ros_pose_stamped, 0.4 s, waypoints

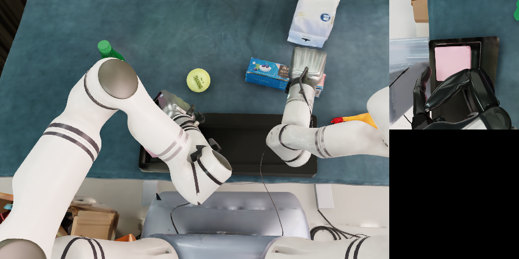R 513 -197 66, 39 31 -87, 91 -29 30, 89, tips -21 73 136, -30 150 143, -31 76 88, -43 83 71, -60 84 59. L 340 147 92, -19 26 -95, 98 -4 -20, 86, tips 30 74 133, 47 148 141, 41 79 87, 54 83 72, 65 80 56. Camera -18 -7 835, 43 9 -90, 2 -100 -9
right_pose: {position: {x: 0.5133, y: -0.1965, z: 0.0662}, orientation: {x: -0.761, y: -0.596, z: -0.256, w: 0.001}}
right_gripper: {position: 0.0887}
right_thumb: {thumb_x: -0.0215, thumb_y: 0.0732, thumb_z: 0.1365}
right_index: {index_x: -0.0299, index_y: 0.1496, index_z: 0.1427}
right_middle: {middle_x: -0.0312, middle_y: 0.0759, middle_z: 0.0881}
right_ring: {ring_x: -0.0434, ring_y: 0.0825, ring_z: 0.0706}
right_little: {little_x: -0.0596, little_y: 0.0835, little_z: 0.0586}
left_pose: {position: {x: 0.3402, y: 0.1467, z: 0.0916}, orientation: {x: -0.720, y: -0.675, z: -0.021, w: 0.161}}
left_gripper: {position: 0.0855}
left_thumb: {thumb_x: 0.0302, thumb_y: 0.0744, thumb_z: 0.1331}
left_index: {index_x: 0.0468, index_y: 0.1485, index_z: 0.1412}
left_middle: {middle_x: 0.0409, middle_y: 0.0791, middle_z: 0.0867}
left_ring: {ring_x: 0.0536, ring_y: 0.0826, ring_z: 0.0718}
left_little: {little_x: 0.0652, little_y: 0.0795, little_z: 0.0559}

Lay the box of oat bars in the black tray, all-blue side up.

right_pose: {position: {x: 0.5288, y: -0.1846, z: 0.0308}, orientation: {x: -0.760, y: -0.597, z: -0.255, w: 0.000}}
right_gripper: {position: 0.0884}
right_thumb: {thumb_x: -0.0215, thumb_y: 0.0734, thumb_z: 0.1363}
right_index: {index_x: -0.0299, index_y: 0.1494, index_z: 0.1427}
left_pose: {position: {x: 0.3260, y: 0.1699, z: 0.1164}, orientation: {x: -0.654, y: -0.741, z: 0.114, w: 0.105}}
left_gripper: {position: 0.0917}
left_thumb: {thumb_x: 0.0302, thumb_y: 0.0745, thumb_z: 0.1330}
left_index: {index_x: 0.0468, index_y: 0.1484, index_z: 0.1412}
